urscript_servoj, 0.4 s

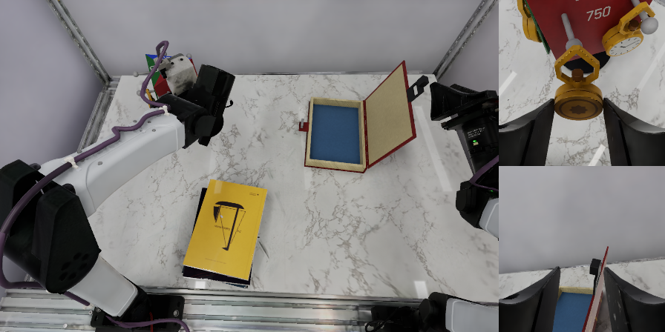R joints -14 79 32 63 -20 23, 417 -328 283, 96 13 27, 21 -93 -29, 47. L joints -27 100 78 -29 -50 -43, 427 218 173, 70 49 -52, 58 -82 0, 52. Camera -3 24 704, 48 7 -87, 5 -100 -5
servoj([-0.2391, 1.3828, 0.5641, 1.1038, -0.3449, 0.4039]) # right
rq_move(119) # right
servoj([-0.4733, 1.7435, 1.3532, -0.5084, -0.8663, -0.7571]) # left
rq_move(105) # left

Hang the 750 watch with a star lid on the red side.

rq_move(122) # right
servoj([-0.4738, 1.7435, 1.3577, -0.5133, -0.8794, -0.7609]) # left
rq_move(146) # left
